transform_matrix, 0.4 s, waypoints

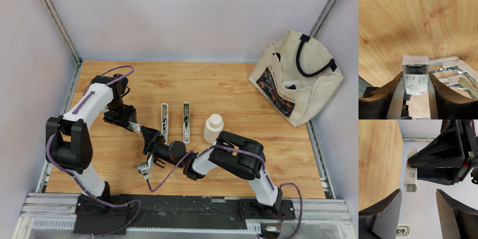R 251 163 128, 43 90 -5, 3 5 100, 50. L 289 219 121, -1 0 -100, 96 -27 -1, 30. Camera -174 10 970, 50 2 -86, 2 -100 -1
right matrix: -0.903 0.027 0.428 0.251 0.429 0.047 0.902 0.163 0.004 0.999 -0.054 0.128; gripper: 0.050
left matrix: 0.268 0.963 -0.008 0.289 0.963 -0.268 -0.004 0.219 -0.006 -0.007 -1.000 0.121; gripper: 0.030

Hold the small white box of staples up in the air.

right matrix: -0.657 0.017 0.753 0.265 0.754 0.018 0.657 0.166 -0.002 1.000 -0.024 0.118
left matrix: 0.254 0.967 -0.008 0.290 0.967 -0.254 -0.004 0.223 -0.006 -0.007 -1.000 0.121; gripper: 0.028
